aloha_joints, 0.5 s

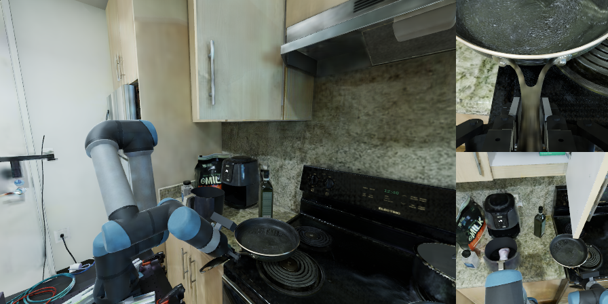R joints -264 -99 136 -126 -47 -92, 335 -309 111, 68 9 -73, 13 -99 0, 15. Camera -30 -754 568, 60 78 -15, 79 -61 -1
[-4.613, -1.728, 2.379, -2.196, -0.820, -1.609, 0.18]

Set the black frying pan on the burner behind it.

[-4.654, -1.777, 2.354, -2.067, -0.742, -1.678, 0.00]
